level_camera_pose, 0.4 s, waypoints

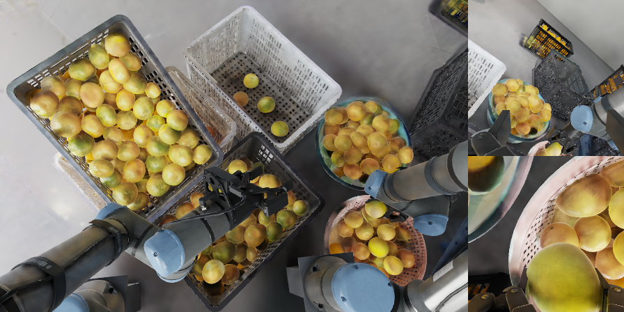R 566 1131 178, -24 96 -12, 57 4 -82, 59. L 141 714 185, 76 31 57, 62 -62 -49, 88. Camera 1332, 6 95 30, 100 -6 0
R642783294476596488557504418059 L535679296576531557562438451088

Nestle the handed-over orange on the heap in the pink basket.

R648790285481597485552497415020
